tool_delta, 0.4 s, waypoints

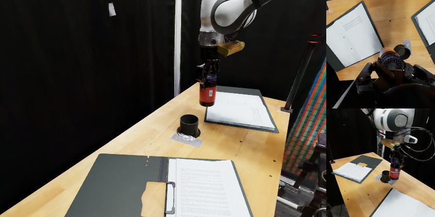R 188 283 695, 4 100 0, -70 3 -71, 72. Camera 474, 0 50 87, 100 1 0

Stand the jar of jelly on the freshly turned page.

R524332518496497524459
